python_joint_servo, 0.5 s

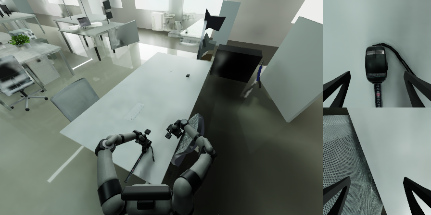R joints -64 38 -61 -75 -21 -22 -77, 518 -171 149, 0 0 -100, 66 75 0, 89. L joints -88 22 -106 -76 115 33 11, 457 91 105, 23 -13 -96, -48 -88 0, 89. Camera -95 -53 1141, 70 -1 -72, -1 -100 0
right.servo_j([-1.117, 0.656, -1.058, -1.305, -0.363, -0.390, -1.339])
right.gripper.move(0.089)
left.servo_j([-1.527, 0.387, -1.857, -1.323, 2.015, 0.583, 0.186])
left.gripper.move(0.089)

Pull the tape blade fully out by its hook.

right.gripper.move(0.090)
left.servo_j([-1.627, 0.439, -1.854, -1.389, 1.996, 0.607, 0.131])
left.gripper.move(0.090)
